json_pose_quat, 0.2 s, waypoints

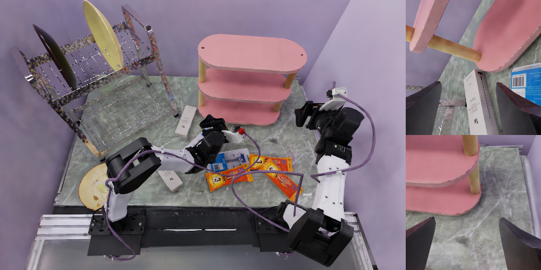R 338 -384 271, 97 6 -23, 5 -100 -5, 74. L 369 -56 147, 93 -31 -17, -31 -49 -82, 64. Camera -172 13 941, 52 -2 -85, -1 -100 2
{"right": {"position": [0.338, -0.384, 0.271], "rotation": [0.038, -0.786, -0.004, -0.618], "gripper": 0.074}, "left": {"position": [0.369, -0.056, 0.147], "rotation": [0.206, -0.610, 0.462, -0.609], "gripper": 0.064}}

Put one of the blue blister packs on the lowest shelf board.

{"right": {"position": [0.298, -0.376, 0.243], "rotation": [0.012, -0.844, 0.055, -0.534], "gripper": 0.075}, "left": {"position": [0.358, -0.039, 0.128], "rotation": [0.138, -0.643, 0.450, -0.604]}}
